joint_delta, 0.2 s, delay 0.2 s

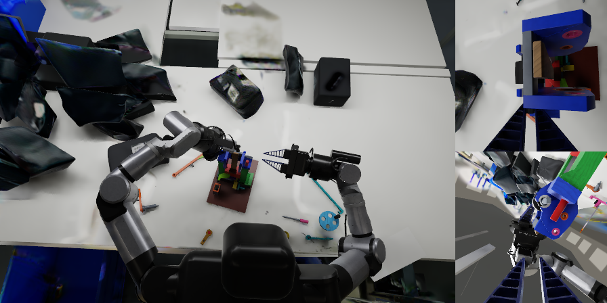R joints -32 -50 5 -94 -126 65 -6, 430 -93 340, 25 95 -16, -85 14 -51, 22. L joints -94 59 -70 -80 -68 -66 -26, 480 59 262, 11 -50 -86, -94 23 -25, 14. Camera 55 48 1298, 38 0 -93, 4 -100 2

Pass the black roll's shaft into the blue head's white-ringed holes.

R500500500500500500500501 L498493501498499502494486
